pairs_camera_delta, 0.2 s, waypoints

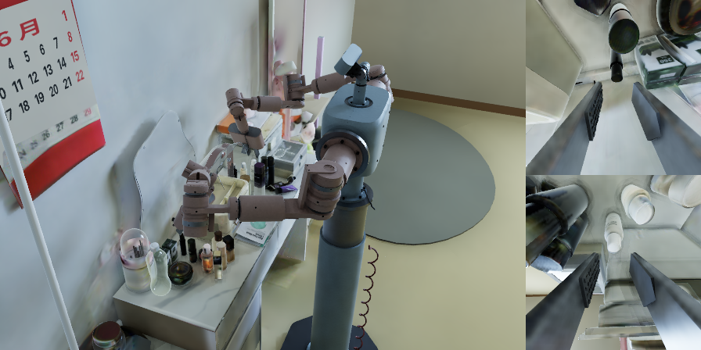R -44 -99 2244, 19 51 84, -90 -24 35, 36. L -296 198 1828, -40 55 73, -60 45 -66, 33. Camera 1335, 0 -83 -56

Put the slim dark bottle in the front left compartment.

R: position x=+0 y=+0 z=+0 rotation rx=+0.0 ry=+0.0 rz=-0.1 grip=-1 | L: position x=-3 y=+9 z=+8 rotation rx=+0.0 ry=+0.0 rz=-0.1 grip=-2
